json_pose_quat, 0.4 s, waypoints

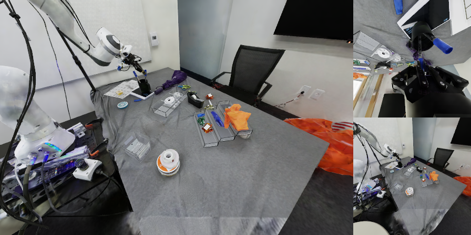R 619 260 192, 56 -12 -82, 29 96 6, 16. Camera 314 -653 535, 39 62 -67, 82 -58 -6
{"arm": {"position": [0.619, 0.260, 0.192], "rotation": [0.300, 0.146, 0.942, -0.017], "gripper": 0.016}}

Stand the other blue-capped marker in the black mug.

{"arm": {"position": [0.618, 0.260, 0.194], "gripper": 0.000}}
